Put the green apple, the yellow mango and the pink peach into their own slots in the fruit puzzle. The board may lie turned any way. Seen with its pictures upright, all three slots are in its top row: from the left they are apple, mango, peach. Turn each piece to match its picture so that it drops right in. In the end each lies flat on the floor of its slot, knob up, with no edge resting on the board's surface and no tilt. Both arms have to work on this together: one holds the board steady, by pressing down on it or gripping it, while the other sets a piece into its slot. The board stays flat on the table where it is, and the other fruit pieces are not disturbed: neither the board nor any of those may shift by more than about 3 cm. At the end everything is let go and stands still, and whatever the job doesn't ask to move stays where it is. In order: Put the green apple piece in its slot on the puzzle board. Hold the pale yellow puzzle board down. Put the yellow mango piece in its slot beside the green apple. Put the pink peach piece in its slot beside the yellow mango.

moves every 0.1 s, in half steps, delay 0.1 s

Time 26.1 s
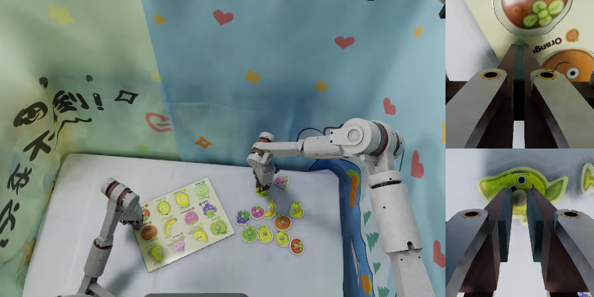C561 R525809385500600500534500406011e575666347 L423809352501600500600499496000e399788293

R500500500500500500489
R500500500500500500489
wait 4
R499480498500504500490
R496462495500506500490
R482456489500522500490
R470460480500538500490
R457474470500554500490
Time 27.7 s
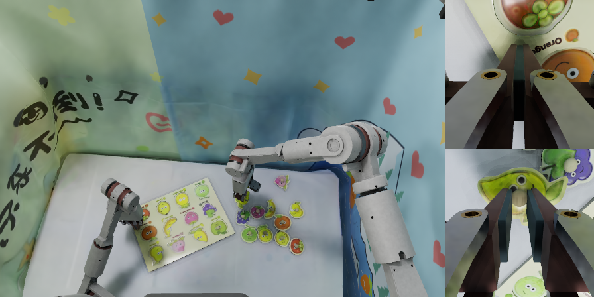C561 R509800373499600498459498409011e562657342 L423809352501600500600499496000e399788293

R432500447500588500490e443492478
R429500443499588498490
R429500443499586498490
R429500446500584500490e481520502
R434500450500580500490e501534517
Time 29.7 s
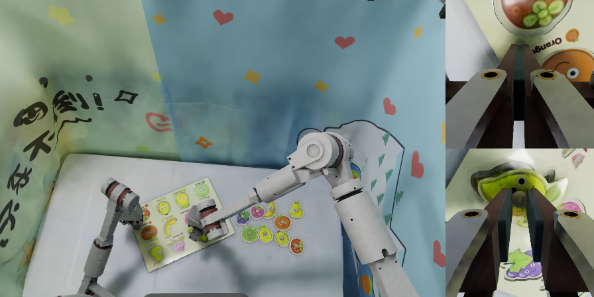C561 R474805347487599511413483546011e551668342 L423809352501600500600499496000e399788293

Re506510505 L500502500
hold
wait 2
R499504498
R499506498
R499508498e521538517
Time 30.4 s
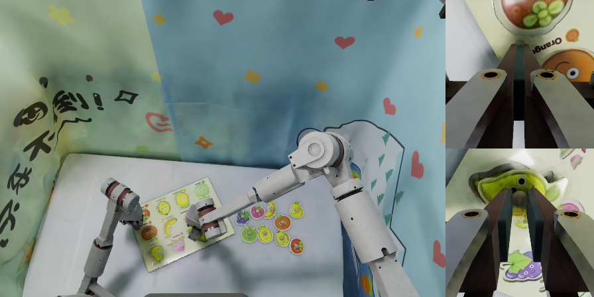C561 R473806346487599510412484546011e551670343 L423809352501600500600499496000e399788293

R502508499e529548521
R504506492497500500490
R507502492496500498490 L500502500
R507502492495500496490e517534512
R507502492495500494490e520544513
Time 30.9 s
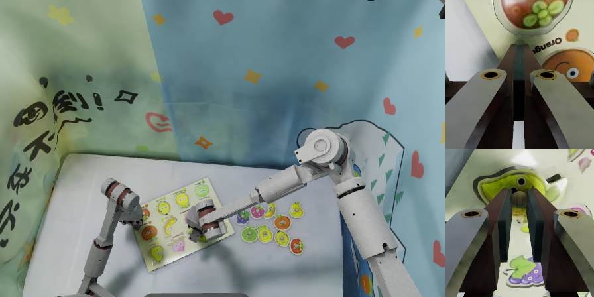C561 R474807345489599509412486545011e554677346 L423809352501600500600499496000e399788293

R503506490492500493490
R500506497491500492490
R497504500491502492490
R496504501491500492490e498548504
R495504504492500493490e505552506
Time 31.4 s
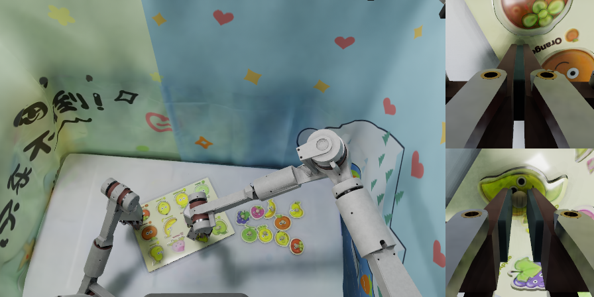C561 R475807345496600503411495546011e555684347 L423809352501600500600499496000e399788293

R493504500493502498490
R496502501
hold
hold
hold
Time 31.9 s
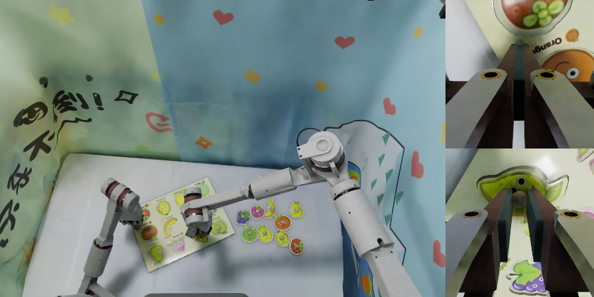C561 R475808345499600499411499546011e555690348 L423809352501600500600499496000e399788293

R500500500500500500514
R500500500500500500508
R500500500500500500506 L500502500
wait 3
R500488500500500500507
R501478502500500500507
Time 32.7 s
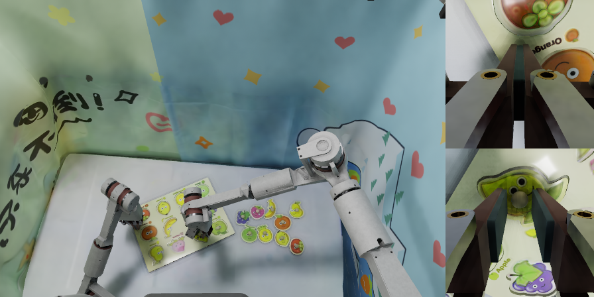C561 R475808345499600499412499547019e555690348 L423809352501600500600499496000e399788293

R505464504500500500505
R510452507e528490507
R514452512e533494507
R514458512
R514472512
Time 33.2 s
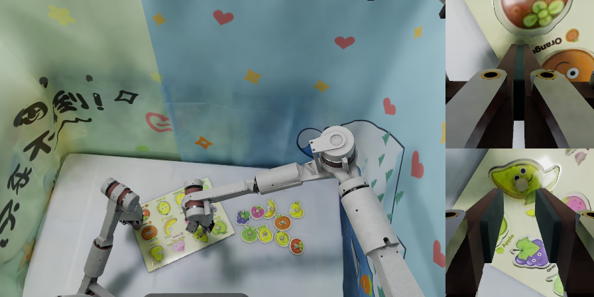C561 R477798346499600499412500547024e559687349 L423809352501600500600499496000e399788293

R511480512
R506492505
Re507510502
Re507512502
hold
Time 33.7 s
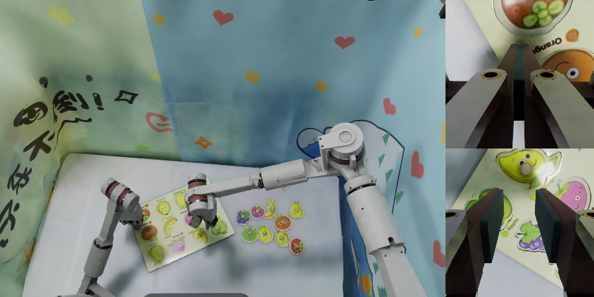C561 R479795349499600499412499547024e562685349 L423809352501600500600499496000e399788293

hold
hold
R511504504499502498500e506494501
R539516515496508495500e512480499
R575530533496518491500e519462498
R608536553495528486500e525446496
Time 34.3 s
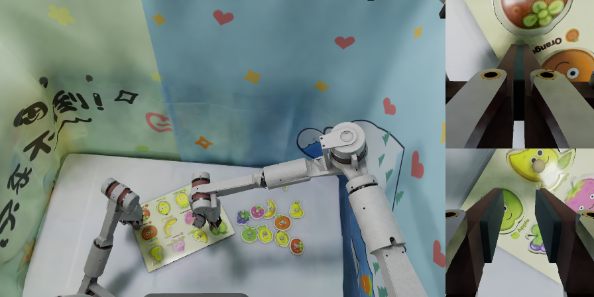C561 R484798349501600496413503550024e564683349 L423809352501600500600499496000e399788293

R633532575496536485500e530434493
R647520594500544487500e533426487
R655502611506550491500e535420483
R653484622511552494500e534420479
R643470622513550497500e530428477
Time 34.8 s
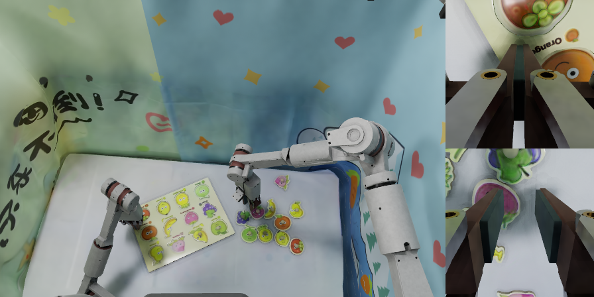C561 R519803371508599493440510579024e572666346 L423809352501600500600499496000e399788293

R625460611516544501500e526438478
R598462589516534501500e520452480 L502500499
R561474554510520500500e512472489
R523490520504506499500e505490496
R505498504
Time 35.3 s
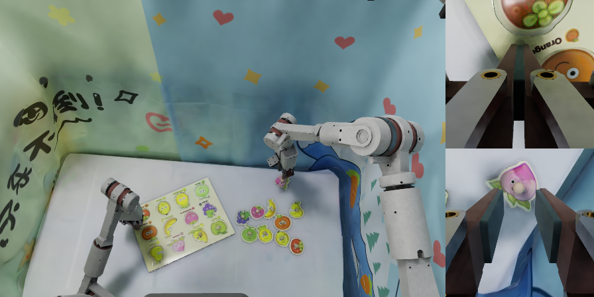C561 R544795393507600502466501594024e577653342 L423809352501600500600499496000e399788293

hold
hold
L500502500
R502512499
R502524499
R505538496
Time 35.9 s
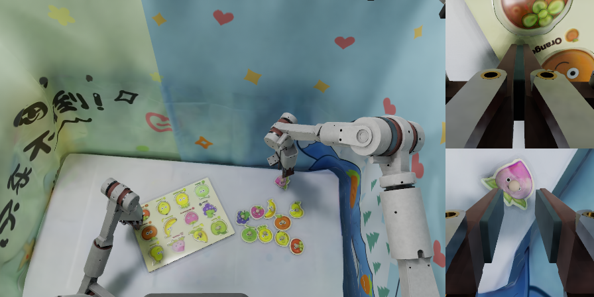C561 R544796394506600503466500594024e577654342 L423809352501600500600499496000e399788293

R506544495
R505546496
R503544498e507536515
R502534499e508530511
R498524497
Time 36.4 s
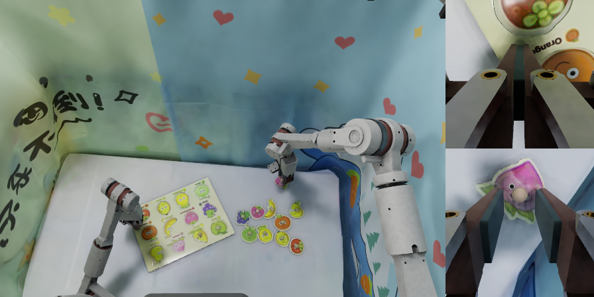C561 R545806393507600503466500594024e577660345 L423809352501600500600499496000e399788293

R499512498500500500475
R502504499500500500475
R500500500500500500485 L500502500
R500500500500500500489
R500500500500500500489
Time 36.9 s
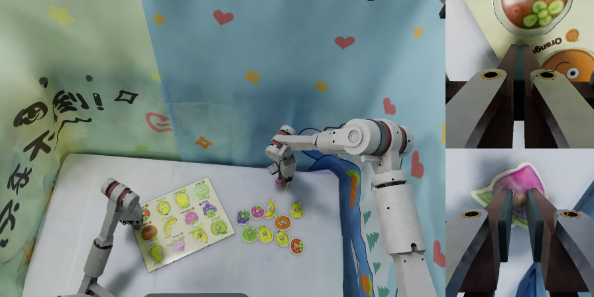C561 R545809393507600502466500594011e577662346 L423809352501600500600499496000e399788293

R500500500500500500489
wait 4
R496480498
R494460495500496500490
R479456489500482500490
R464462479498472501490
R447474467498462501490
R435484461500454500490
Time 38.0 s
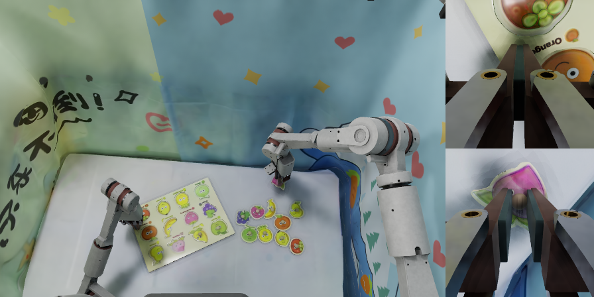C561 R540801389506600502452501588011e577657344 L423809352501600500600499496000e399788293

R421494449500444500490
R412498444498436501490e480506500
R405500439498432501490e481514505
R401498440498432501490
R400500435498428501490
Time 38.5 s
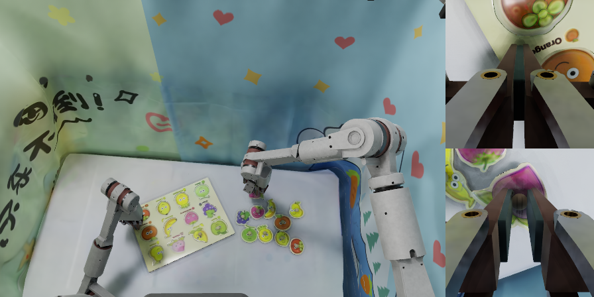C561 R518799376503600505412500548011e570656343 L423809352501600500600499496000e399788293

R397500435498426501490
R397502435498428501490e465534507
R395502434498428501490e467544510
R397502430498428501490
R398500432498428501490
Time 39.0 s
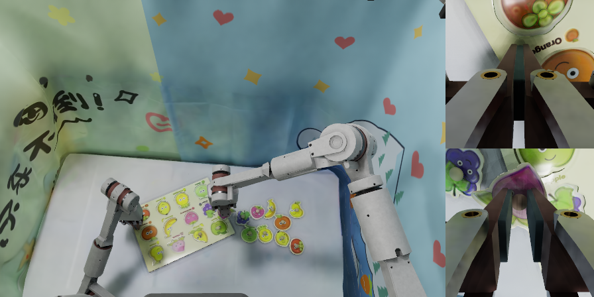C561 R491799359499600505402500480011e559664343 L423809352501600500600499496000e399788293

R403500438498430501490e457552503
R403502438498434501490e459564506
R411502440498440501490
R418500445498444501490
R434500457498454501490e465552497
